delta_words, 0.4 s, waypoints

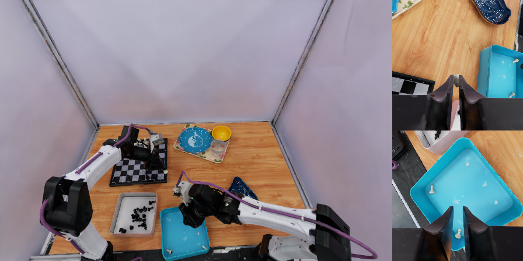R -28 762 226, -67 73 12, 46 28 84, 15. L -133 714 432, 87 49 9, 29 -35 -89, 8. Camera 886, 1 74 67, 100 -1 0

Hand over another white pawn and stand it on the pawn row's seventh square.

R right 31 down 22 near 30 tipnear 9 ccw 2 tipright 38 open 1 L left 57 down 9 away 128 tipaway 1 ccw 43 tipleft 15 close 6
